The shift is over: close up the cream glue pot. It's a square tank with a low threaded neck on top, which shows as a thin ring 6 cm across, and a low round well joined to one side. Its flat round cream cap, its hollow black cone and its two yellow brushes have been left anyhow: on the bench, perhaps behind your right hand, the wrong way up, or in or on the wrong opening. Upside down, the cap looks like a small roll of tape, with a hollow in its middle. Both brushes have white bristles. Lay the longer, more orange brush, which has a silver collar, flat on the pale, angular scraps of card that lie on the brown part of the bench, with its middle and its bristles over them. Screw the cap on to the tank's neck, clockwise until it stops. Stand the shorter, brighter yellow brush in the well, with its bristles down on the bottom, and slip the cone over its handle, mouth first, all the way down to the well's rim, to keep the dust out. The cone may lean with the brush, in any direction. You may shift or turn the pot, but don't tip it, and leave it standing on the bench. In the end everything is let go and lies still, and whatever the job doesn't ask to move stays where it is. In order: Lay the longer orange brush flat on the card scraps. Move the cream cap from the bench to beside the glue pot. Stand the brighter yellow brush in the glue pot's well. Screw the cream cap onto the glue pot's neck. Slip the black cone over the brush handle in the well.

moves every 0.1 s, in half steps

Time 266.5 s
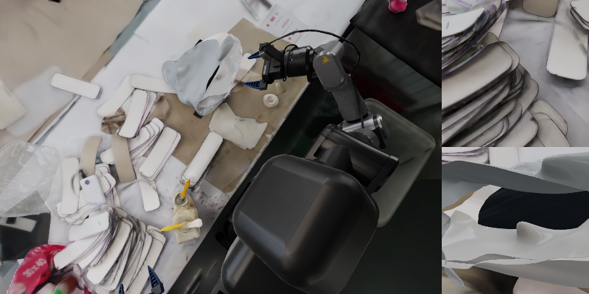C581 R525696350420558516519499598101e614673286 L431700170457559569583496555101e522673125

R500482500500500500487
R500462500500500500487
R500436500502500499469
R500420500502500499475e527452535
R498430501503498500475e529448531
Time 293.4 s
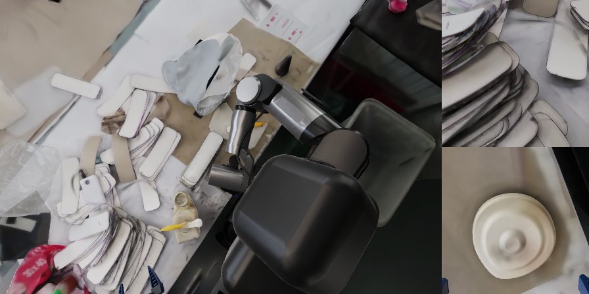C581 R509743248501600500551500414077e529653309 L431700170457559569583496555101e522673125

hold
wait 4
R499500506500504500500e506500505
R502502522499516498500e519496518
R504502545496532498500e538492536
R510500568498546497500e559486550
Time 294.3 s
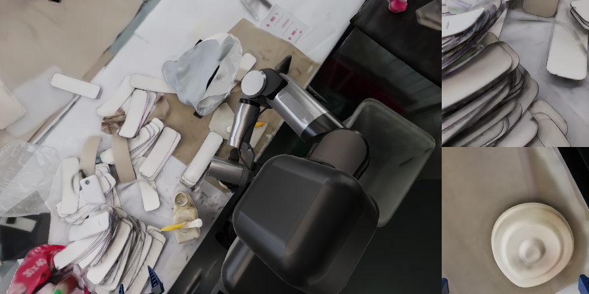C581 R509743255501600499536498407077e534651313 L431700170457559569583496555101e522673125

R517498590498556497500e575480558
R524496606498564497500e592472563
R533492621499572496500e605464560
R541488628500574497500e613456551
R549482632504574499500e616448541
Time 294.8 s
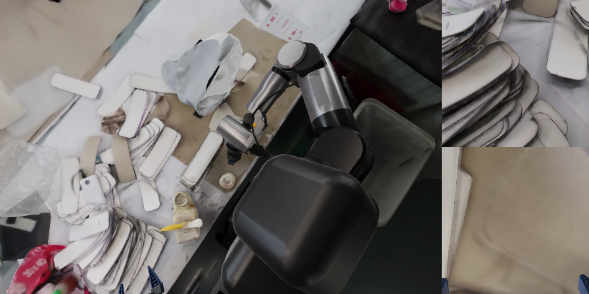C581 R517741283502600497475497403077e558642327 L431700170457559569583496555101e522673125

R558476633507574499500e613440528
R563470626508570501500e609436516
R565468616511562501500e599436507
R563466600510554500500e584440498
R554468582508544501500e568446493
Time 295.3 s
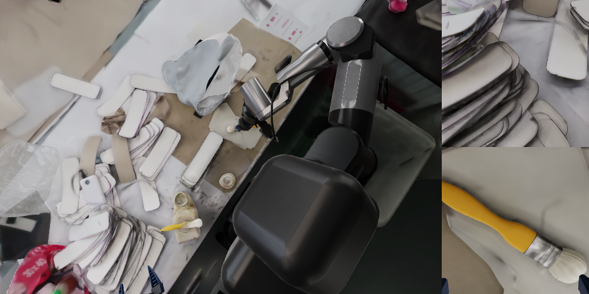C581 R531733312501600504427503432077e582628330 L431700170457559569583496555101e522673125

R540474560507532502500e549458492
R527484535506518501500e528474493
R513494513503506500500e510490497
hold
hold
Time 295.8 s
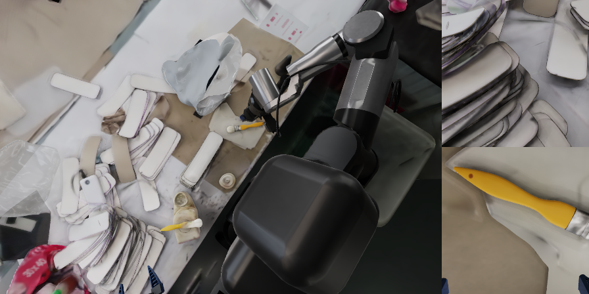C581 R536730319501600507420504441077e588622329 L431700170457559569583496555101e522673125

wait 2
R503504510502506499500e502502499
R510508538507522499500e504504499
R518514575513542500500e510506497
R534518608520558500500e515508496
R553518633526570500500e516510495
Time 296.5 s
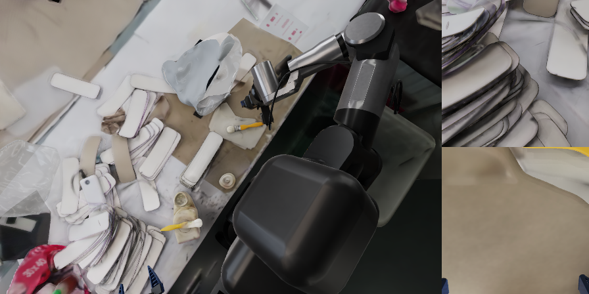C581 R541733336504598517404509472077e590624329 L431700170457559569583496555101e522673125

R575514645530576499500e521510494
R593508648534578501500e522510493
R605502641534576501500e522510493
R613494625533570500500e519508492
R604488604531560501500e516506495
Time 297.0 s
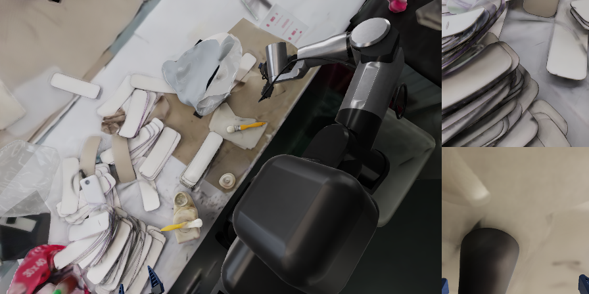C581 R564733371521590538408505540077e595626327 L431700170457559569583496555101e522673125

R586488575524546502500e514504495
R554490544516526501500e508502497
R522496518507510499500e503502498
R504500505
hold
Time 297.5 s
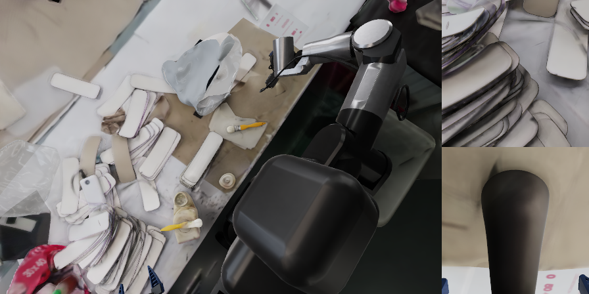C581 R573731379527587542416500555076e597626326 L431700170457559569583496555101e522673125

hold
hold
L502500503491512502500
L504498505484522502500
L505500509480528503500e463450450
L504502512477532503500e460438445
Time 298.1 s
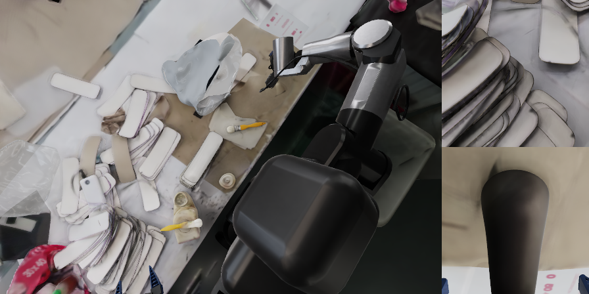C581 R573731379527587542416500555076e597626326 L432700171467566567591504541101e516667119

L510508513477534500500
L508508514480534500500
L509508518481536502500e450446468
L508508519482536504500e447436468
L514514517483536501468
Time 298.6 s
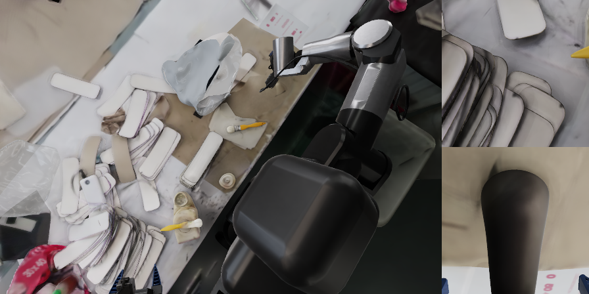C581 R573731379527586542416500555076e597626326 L434702175486577562599510509095e503654111

L513514520484536499468
L511514524487536500461e437450491
L510514525487536500477e435440492
L509512511490522497488
L507510515493520498500
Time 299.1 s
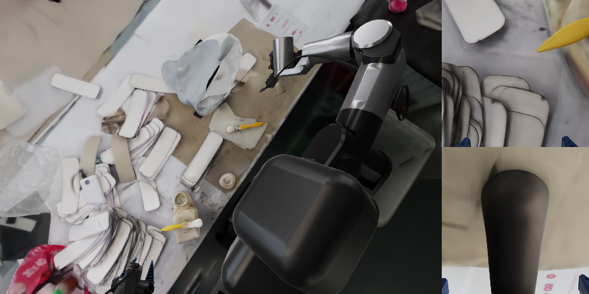C581 R573731379527586542416500555076e597626326 L437705180503583556598510481051e490645110

L509514518492528499500e447462506
L506508518494524499500e455456504
L507510515494524499500
L509514518493530498500
L508510517496524498500
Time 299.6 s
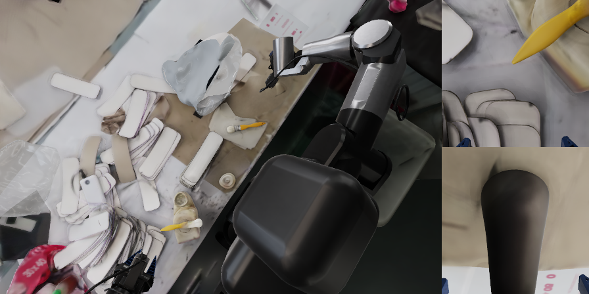C581 R573731379527586542416500555076e597626326 L439708185515586549591507460051e479639112

L506508518496522498500e455470517
L510512520495528496500e446466525
L504510515496524498500
L505510516498524497500
L509512521498530497500
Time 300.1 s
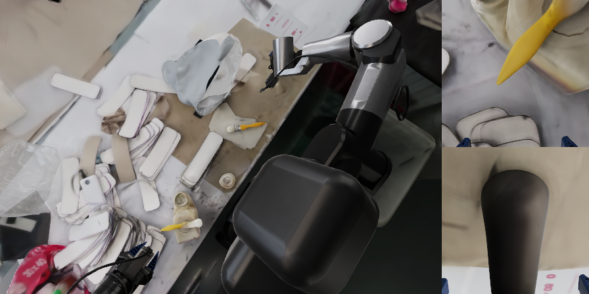C581 R573731379527586542416500555076e597626326 L441711189529587541579503438051e468636118

L505508519498524497500e461492528
L504508518499522496500e464492528
L504508515499526496500
L506506518500524497500
L505506519500522497500
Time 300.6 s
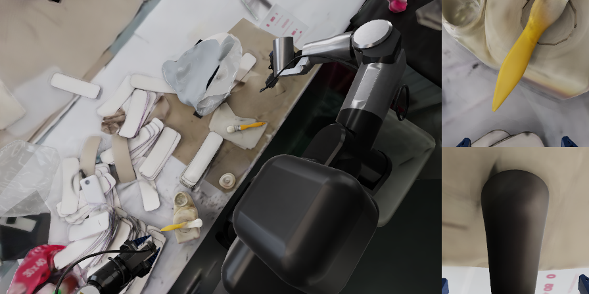C581 R573731379527586542416500555076e597626326 L443713193540586533563500423051e459638126

L505506516501522494500e472502532
L505506516502522496500e472494532
L502504509500516497500
L503504510502516496500
L503506510502516496500
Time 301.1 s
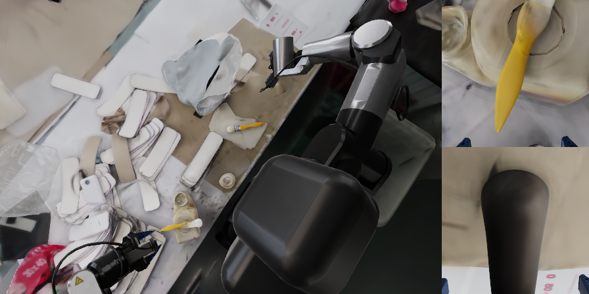C581 R573731379527586542416500555076e597626326 L444715196548584526549499413051e454640133

L503504510502516496500e480492526
L502504509502514496500e478484524
L499502506500512497500
L501500504499508498500
L502502506500508497500
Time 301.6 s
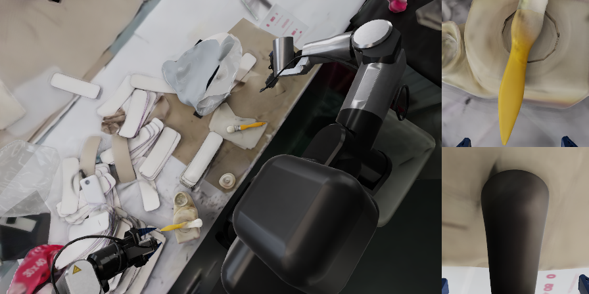C581 R573731379527586542416500555076e597626326 L445715198553582522539499408051e450639138

L502502506502510496500e486490521
L503502508502512496500e483484524
L500500503500512497500
L501502504500512497500
L503502508502512496500
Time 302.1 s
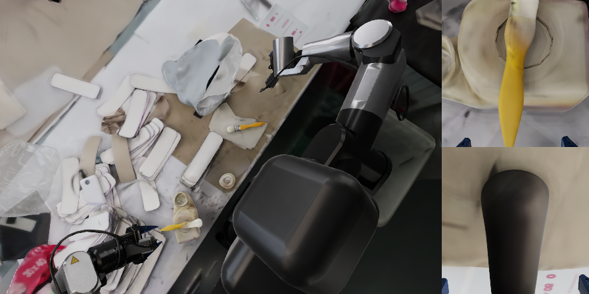C581 R573731379527586542416500555076e597626326 L446716199558580517529499404051e447639143

L503502508504514495500e484486528
L502500506502514493500
L499500506502514496500
L502500506502514496500
L501500504500508497500
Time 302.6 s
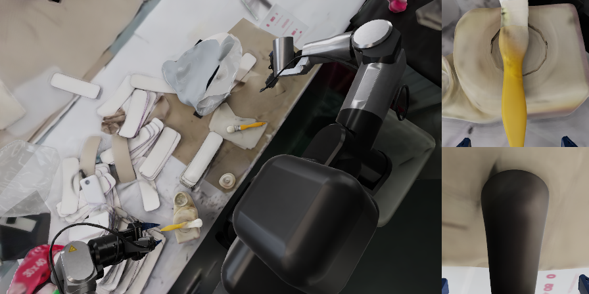C581 R573731379527586542416500555076e597626326 L446716201563577511517500402051e444636150

hold
hold
hold
hold
L510510503
L515520503
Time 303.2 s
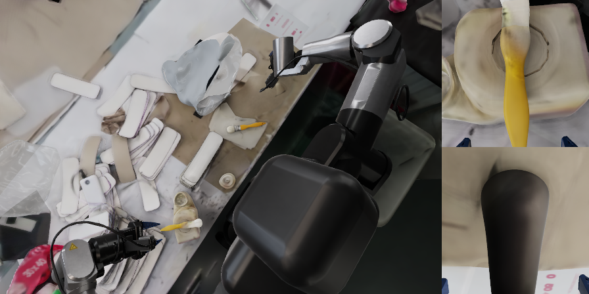C581 R573731379527586542416500555076e597626326 L447717201563577511517500401051e444636151

L517522502
L515522503497502500500e496492511
L518522504e494490512
L518522504
L518522504
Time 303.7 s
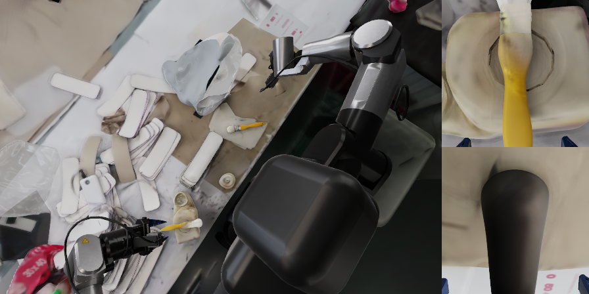C581 R573731379527586542416500555076e597626326 L451722202563577510516500401051e443636152

L517520502
L517520502
L518524501e497498510
L516518501e496494511
L512512499
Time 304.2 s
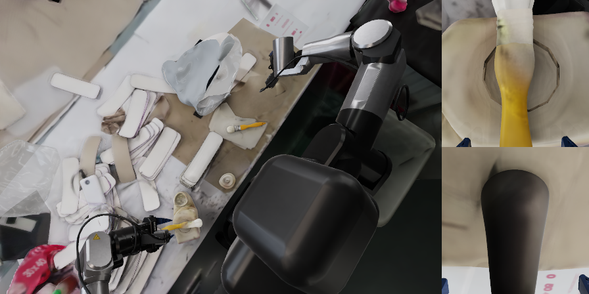C581 R573731379527586542416500555076e597626326 L455727203564577510516499401051e443637153

L510514503
L511514501
L510512500
L504506499499500498460
L502504499499500498460
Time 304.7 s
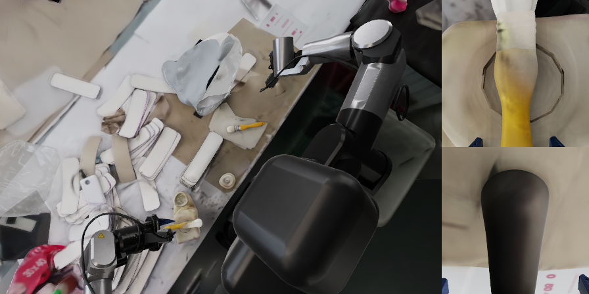C581 R573731379527586542416500555076e597626326 L457730203564576510516499401028e443638153

L502502499500500500470
L502500499500500500489
L502500499500500500490
L499500498500500500490
hold
L499486498
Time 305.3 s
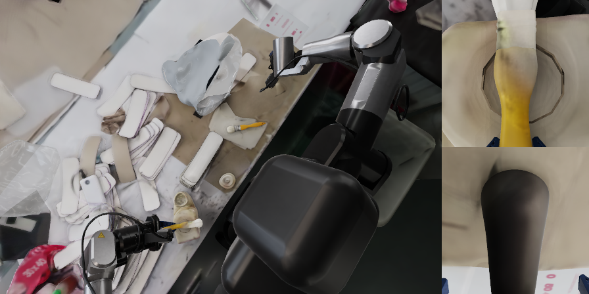C581 R573731379527586542416500555076e597626326 L457729203564576509516499401018e443637153

L500472500
L500454503e497462492
L500442503e498454491
L497452502
L498464501
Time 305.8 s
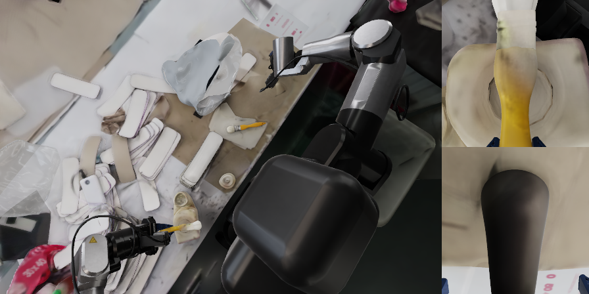C581 R573731379527586542416500555076e597626326 L457719203564576509516499401018e443630151

L501480502
L500492503
hold
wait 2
L501496504504504502490e500498500
L502490516512516506490e500496500
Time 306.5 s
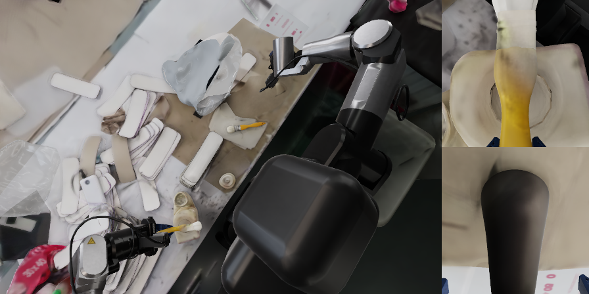C581 R573731379527586542416500555076e597626326 L457717203564577509513501401018e443628150

L502482532525532513490e500494500
L503474546538546519490e500492497
L503464556545558526490e500490497
L504456563552568531490e502488496
L504446570557576537490e502486496
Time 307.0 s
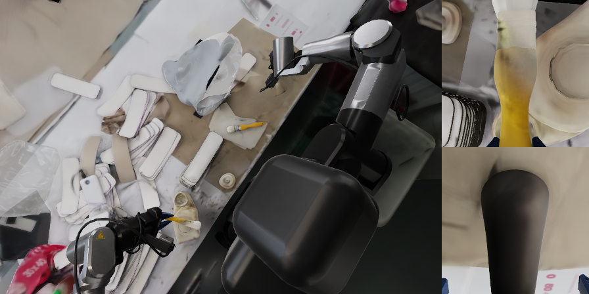C581 R573731379527586542416500555076e597626326 L458708216551585511460535415018e443626150

L504438573558580541490e502484493
L507432573557582547490e502484493
L508428572555582551490e502484493
L510424568551580552490e504486495
L511426560545574548490e504486495
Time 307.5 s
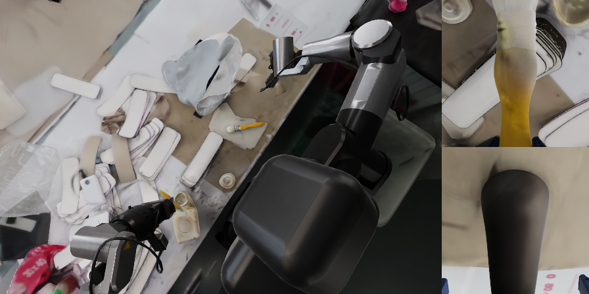C581 R573731379527586542416500555076e597626326 L460691234525593527405529488018e444622149

L514432550538564546490e502488493
L512442539532552541490e504490495
L511454530525538532490e504492495
L505474516513522520490e500494497
L503490508506508508490e500498500
